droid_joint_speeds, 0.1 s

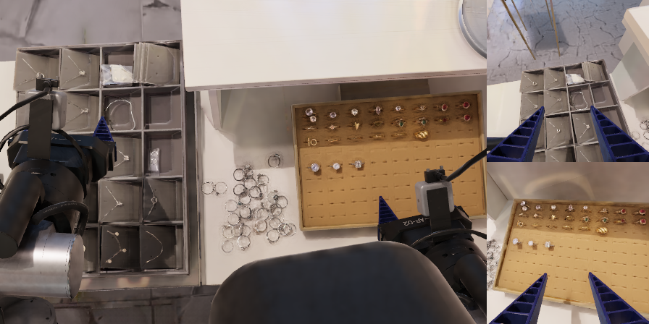R joints 41 -19 11 -144 -9 45 -83, 257 -230 96, 75 9 -65, 7 -100 -5, 58. L joints -7 14 4 -141 17 88 91, 414 207 211, 75 -16 -64, -23 -97 -4, 64. Camera 116 29 1113, 22 -4 -97, -16 -99 0

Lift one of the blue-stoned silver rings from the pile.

[-0.51, 0.13, -0.15, -0.12, -0.20, 1.00, 0.29, 0.73, -0.02, 0.11, -0.36, -0.09, 0.03, 0.26, -0.01, 0.42]
